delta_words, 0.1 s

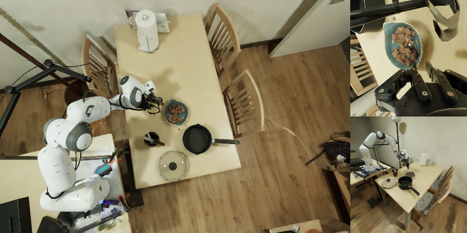R -96 1263 388, 53 83 -15, -80 55 22, 28. Camera 1368, 1 97 23, 100 -1 0

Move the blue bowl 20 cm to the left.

R left 1 down 1 near 3 tipaway 0 close 1
